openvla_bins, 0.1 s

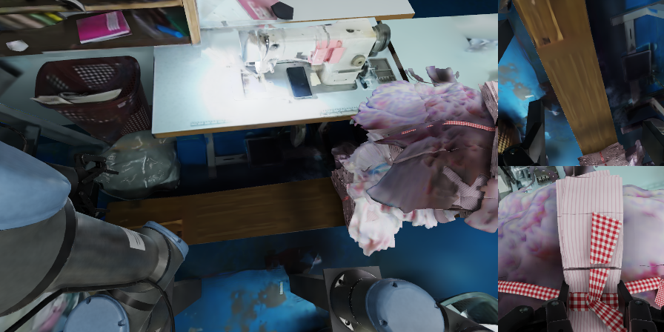R 625 -101 580, 8 -12 99, 98 18 -5, 42. L -339 63 604, 30 21 93, 12 -98 18, 87. Camera 792, 3 -38 -92

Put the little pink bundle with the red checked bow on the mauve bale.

128 129 130 128 128 128 4 128 128 128 128 128 128 254
